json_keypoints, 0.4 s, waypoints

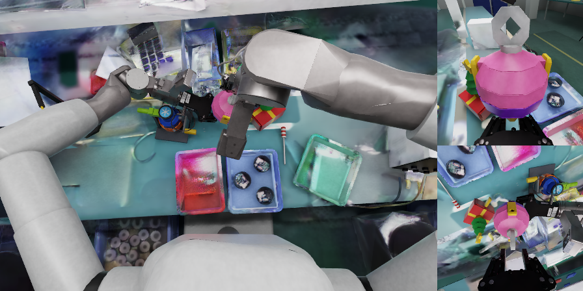R 414 -21 344, 39 11 -92, 25 94 22, 31. L 425 17 177, -24 -90 -36, -97 26 0, 20. Camera 138 3 855, 27 4 -96, 1 -100 -4
{"right": {"points": [367.4, -33.6, 454.2, 407.4, -44.6, 338.8, 419.9, 3.5, 349.8]}, "left": {"points": [454.2, 124.8, 220.3, 405.8, 21.8, 177.2, 444.4, 11.4, 177.2]}}

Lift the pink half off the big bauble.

{"right": {"points": [369.1, -26.8, 424.1, 408.6, -39.5, 308.6, 421.4, 9.3, 319.1]}, "left": {"points": [454.1, 125.1, 220.2, 415.5, 19.4, 177.2, 434.8, 14.3, 177.1]}}
